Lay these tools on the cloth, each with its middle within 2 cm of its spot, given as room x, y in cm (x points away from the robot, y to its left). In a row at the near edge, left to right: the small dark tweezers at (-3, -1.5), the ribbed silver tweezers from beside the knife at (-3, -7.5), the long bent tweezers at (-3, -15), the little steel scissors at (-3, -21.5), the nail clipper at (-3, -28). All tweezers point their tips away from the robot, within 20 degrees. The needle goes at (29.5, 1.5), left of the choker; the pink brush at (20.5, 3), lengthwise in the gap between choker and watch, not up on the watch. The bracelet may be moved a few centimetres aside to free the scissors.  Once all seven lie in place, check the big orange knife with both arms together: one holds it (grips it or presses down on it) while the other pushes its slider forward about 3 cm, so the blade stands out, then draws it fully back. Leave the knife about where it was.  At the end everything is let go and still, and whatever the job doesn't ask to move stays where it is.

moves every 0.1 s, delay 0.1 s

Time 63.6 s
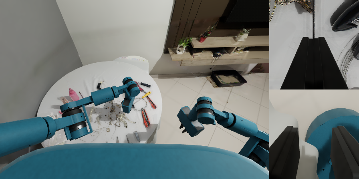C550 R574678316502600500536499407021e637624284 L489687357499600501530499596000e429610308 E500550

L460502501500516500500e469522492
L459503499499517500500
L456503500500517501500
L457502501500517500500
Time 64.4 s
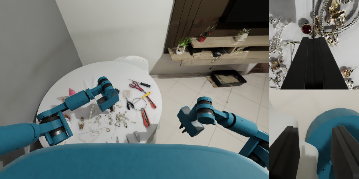C550 R574678316502600500536499407021e637624284 L454688357499600501575500566000e400621304 E500550

L457502501500517500500
L457501501500517500500e469505490
L457501501500517500500e472506488
L458502499500517500500
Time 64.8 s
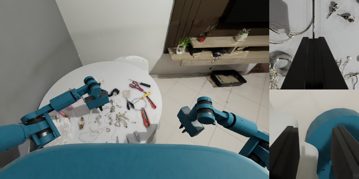C550 R574678316502600500536499407021e637624284 L435688357499600501590500543000e384621302 E500550

L456501500500517501500
L456501500500517501500
L457502501500518500500
L457503501500517500500
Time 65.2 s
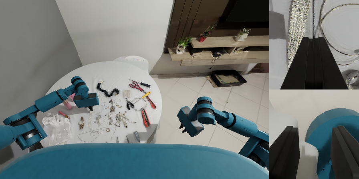C550 R574678316502600500536499407021e637624284 L417689356499600501599500516000e370619298 E500550

L469514500500511500500e484502489
L483525500500505501500e498510490
L495521499
L499514499
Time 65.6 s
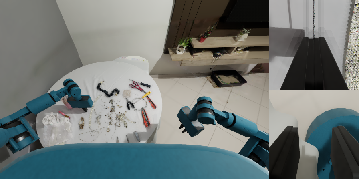C550 R574678316502600500536499407021e637624284 L406695357500600502600500502000e363619295 E500550

L500506499500500500514
L500502499500500500510
hold
hold
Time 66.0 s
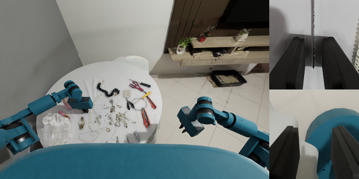C550 R574678316502600500536499407021e637624284 L406697356500600502600500502012e364620294 E500550

hold
hold
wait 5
L500488500500499500519
L499475500500499500519
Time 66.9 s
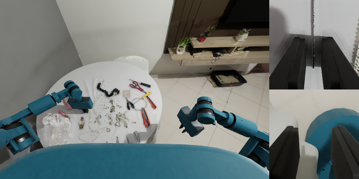C550 R574678316502600500536499407021e637624284 L406697356500600502600500502016e364620294 E500550

L487470498506485504509
L477467497511470508500
L471475494511465511500
L469483494511463513500
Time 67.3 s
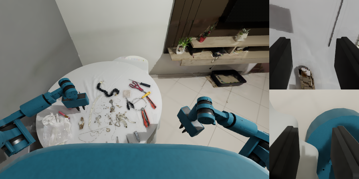C550 R574678316502600500536499407021e637624284 L400684355489599510594507533030e361620292 E500550

L469486492509463515500
L468486492506464516500e527513502
L459496490504472513500e513511496
L452507488502480509500
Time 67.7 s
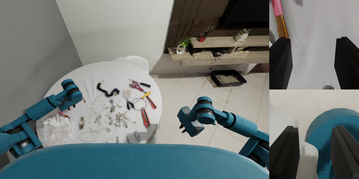C550 R574678316502600500536499407021e637624284 L385678353461592509560518578030e366625290 E500550

L459511489500489505500
L471512493
L484507496
L496501498
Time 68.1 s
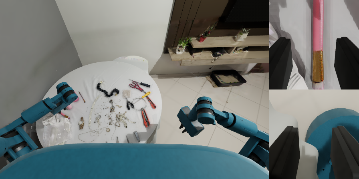C550 R574678317502600500536499407021e637624284 L369681349454589503546521586030e362626286 E500550

hold
hold
hold
L502511499500501500492
L505521497500501500492
